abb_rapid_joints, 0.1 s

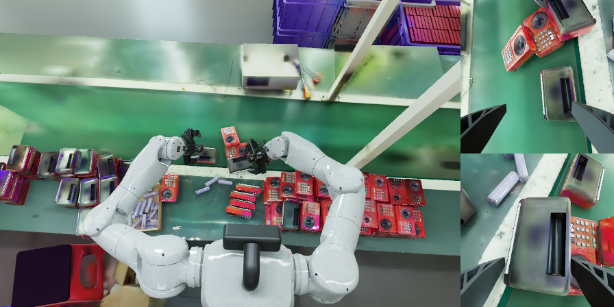R joints -18 -65 -23 -61 28 -9 41, 467 -20 50, -1 54 -84, 89 38 24, 76. L joints 57 -37 -46 -95 13 15 -55, 492 204 138, 40 -35 -85, -89 5 -45, 89. Camera -10 50 1315, 38 1 -93, 6 -100 1
T_ROB_R: MoveAbsJ [-17.7,-64.6,-23.0,-61.3,28.2,-9.0,40.7], vmax, fine, tool0;
T_ROB_R: g_MoveTo 75.9;
T_ROB_L: MoveAbsJ [57.3,-36.6,-46.0,-95.4,12.6,15.3,-54.7], vmax, fine, tool0;
T_ROB_L: g_MoveTo 89.3;

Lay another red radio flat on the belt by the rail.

T_ROB_R: MoveAbsJ [-15.4,-57.6,-20.6,-73.0,32.6,1.5,35.4], vmax, fine, tool0;
T_ROB_R: g_MoveTo 36.0;
T_ROB_L: MoveAbsJ [71.4,-27.8,-52.5,-100.4,6.2,1.1,-36.1], vmax, fine, tool0;
T_ROB_L: g_MoveTo 89.6;
